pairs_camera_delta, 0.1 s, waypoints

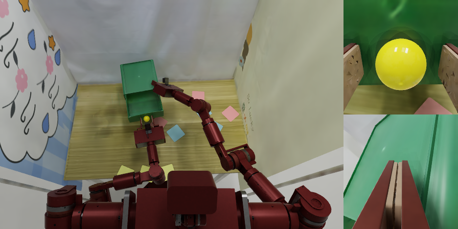R -90 -162 1244, -73 -43 54, 61 -4 79, 0. L -126 26 1219, -20 -79 59, 98 -17 10, 50. Camera 1313, 1 -40 -92

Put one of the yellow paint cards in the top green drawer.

R: position x=+0 y=+0 z=+0 rotation rx=-0.4 ry=+0.6 rz=-0.2 | L: position x=+3 y=+8 z=-34 rotation rx=-0.3 ry=-0.1 rz=+0.0 grip=-1
